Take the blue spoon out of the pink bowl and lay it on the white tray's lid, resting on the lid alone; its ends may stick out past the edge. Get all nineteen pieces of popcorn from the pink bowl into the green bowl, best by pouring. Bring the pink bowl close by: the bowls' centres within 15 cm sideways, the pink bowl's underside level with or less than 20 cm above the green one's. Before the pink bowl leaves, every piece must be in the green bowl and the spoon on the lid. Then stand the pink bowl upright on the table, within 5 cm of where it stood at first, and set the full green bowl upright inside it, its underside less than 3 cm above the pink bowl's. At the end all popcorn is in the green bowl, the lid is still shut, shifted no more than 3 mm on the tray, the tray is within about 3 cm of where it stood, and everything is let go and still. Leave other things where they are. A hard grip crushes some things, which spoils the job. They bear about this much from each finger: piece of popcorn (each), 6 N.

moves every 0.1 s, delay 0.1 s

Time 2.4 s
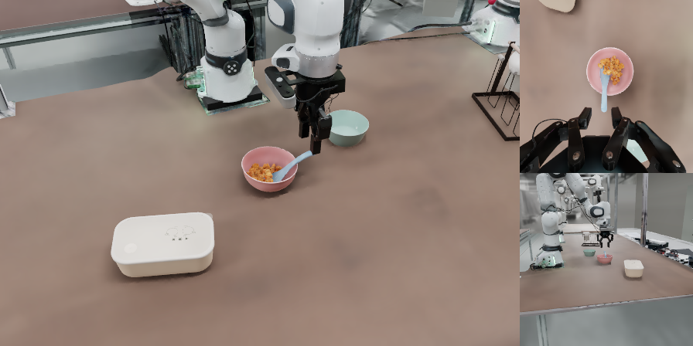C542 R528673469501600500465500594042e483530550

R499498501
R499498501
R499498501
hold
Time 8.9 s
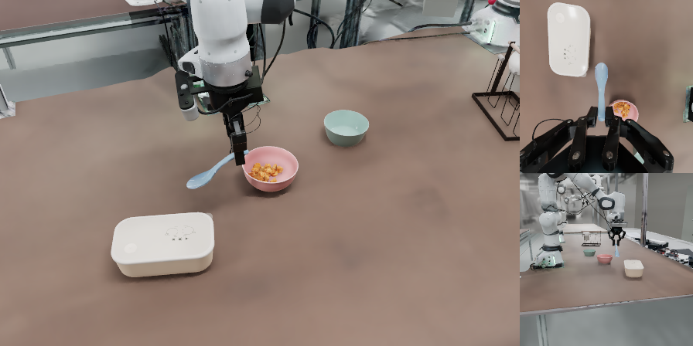C542 R486660440502600505479496598016e477531541

R449530423491506537490
R450530423491506535490
R459533433492505530490
R467536444494504525490
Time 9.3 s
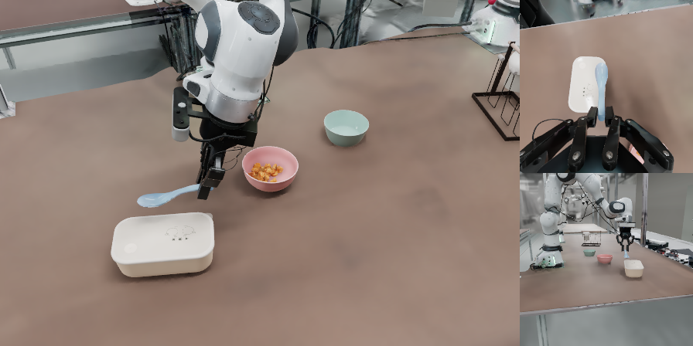C542 R471665424469595498486497599016e480537527

R480536461497502517490
R491534474498501511490
R498526483499500506490
R502518488499499504490
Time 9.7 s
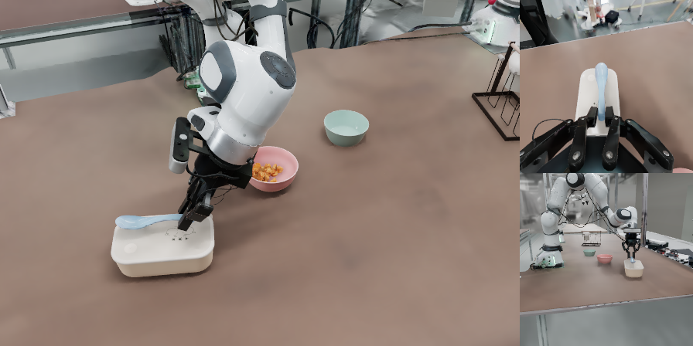C542 R461676412451587496491499600016e485546513

R503511490499498503490
R504507492499498502490
R505505493499498502490
R505505494
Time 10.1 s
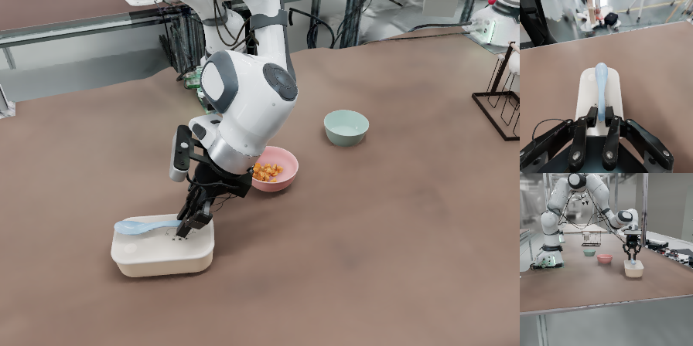C542 R461678411450586497492499600016e486548510

R505506494
R505506495
R505506495499498501519
R503505496500499501519
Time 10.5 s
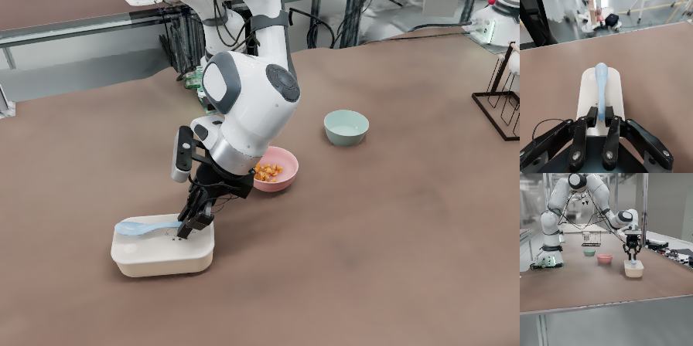C542 R461678410449586496491499600016e486549510

R501503497500499500519
R500501497500499500513
R499500499499500500507
hold
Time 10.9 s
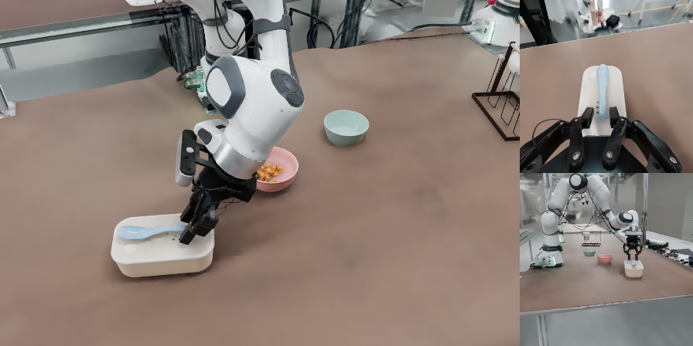C542 R462679409448585496490499600034e487550509

hold
hold
hold
hold
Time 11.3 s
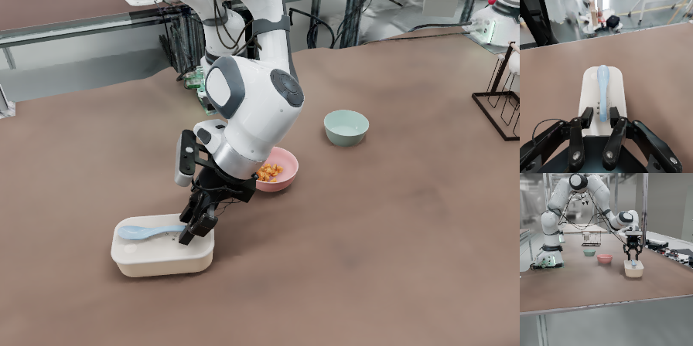C542 R462679409448585495490500600035e487550509

R501493501
R501485502
R507475507501497500500
R513467513502495500500
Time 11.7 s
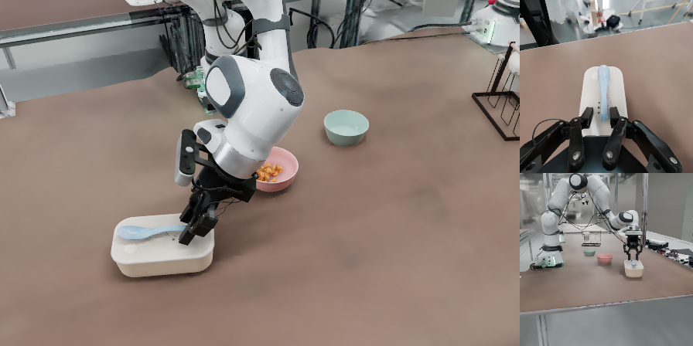C542 R462678408448585494490501600035e487549509

R530469528504490502500
R543474545507485504500
R558484561509481505500
R565491570509478506500
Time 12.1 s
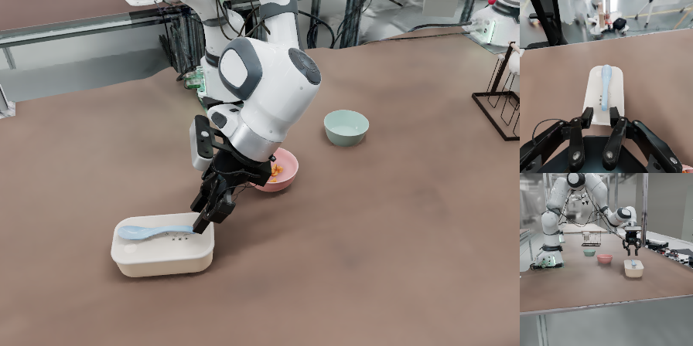C542 R471672411448585490481500598035e488545515

R567496573509477506500
R564498573509477507500
R562498572508478507500
R560498569508478507500
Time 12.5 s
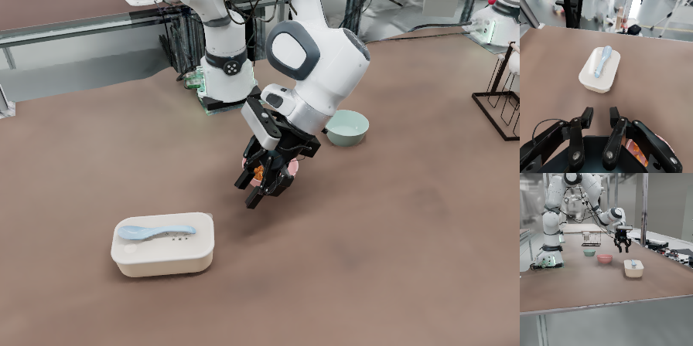C542 R494673429447583483457491590035e492540525

R553500563507480507500
R547502557506481507500
R530504544504486506500
R516506532503491505500
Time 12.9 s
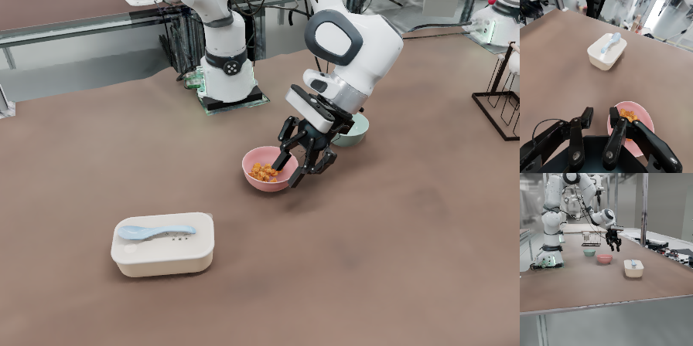C542 R514676446447582477440483578035e496538531

R502501519502496504500
R494498510501499503500
R493495505
R493495504
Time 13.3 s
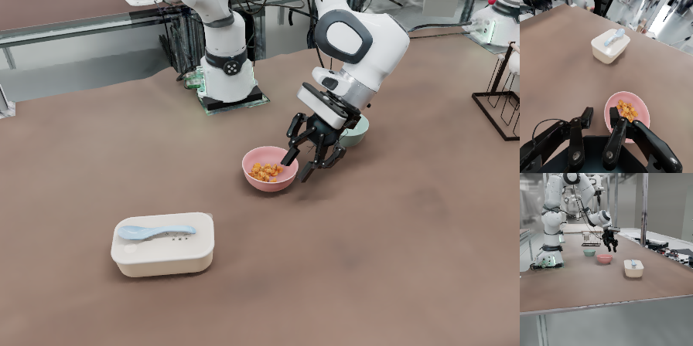C542 R517679451447581475435480574035e498538532

R493495504
R493495504
R494495504
R496495504
R498496503
